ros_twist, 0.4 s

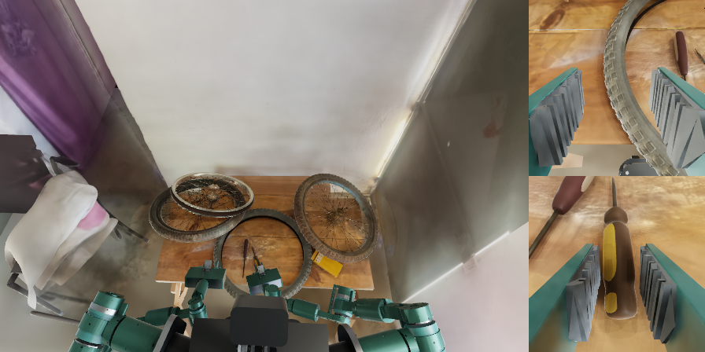R 376 27 29, 73 24 -64, 31 -95 0, 25. L 334 233 178, 69 0 -72, -1 -100 0, 40. Camera -91 -12 1548, 55 2 -83, 4 -100 0

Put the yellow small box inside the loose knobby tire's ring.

right_twist: {linear: {x: -0.045, y: -0.058, z: 0.130}, angular: {x: 0.03, y: -0.05, z: 0.04}}
right_gripper: {position: 0.040}
left_twist: {linear: {x: 0.000, y: 0.000, z: 0.000}, angular: {x: 0.00, y: 0.00, z: 0.00}}
left_gripper: {position: 0.040}
